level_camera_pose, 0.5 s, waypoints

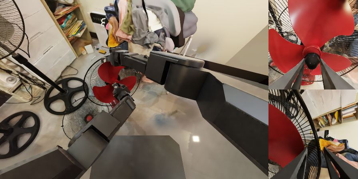R -149 464 516, -62 46 63, -7 -84 54, 45. L -116 621 377, -46 35 82, 80 -25 55, 43. Base. Camera 1072, 0 87 50, 100 0 0
R463616379438546563493416554045 L471655344454535582580475555043 B500500500

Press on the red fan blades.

R463617378438547562492417555045 L470656345454535582580476555000
